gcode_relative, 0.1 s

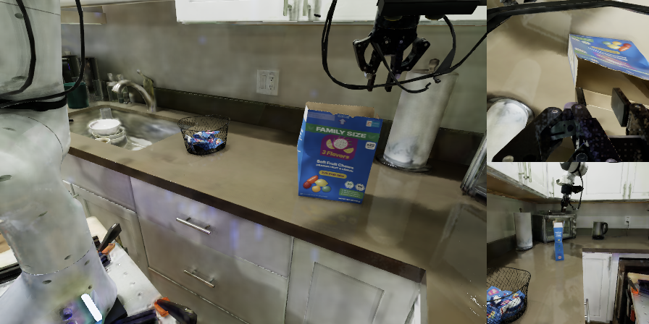R 597 -276 318, 15 8 -99, -61 79 -3, 33. Camera -25 -490 427, 63 63 -45, 71 -70 1

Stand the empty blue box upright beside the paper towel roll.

G91 G1 X0.0 Y0.0 Z0.0 A0.0 B0.0 C0.0 S33.5
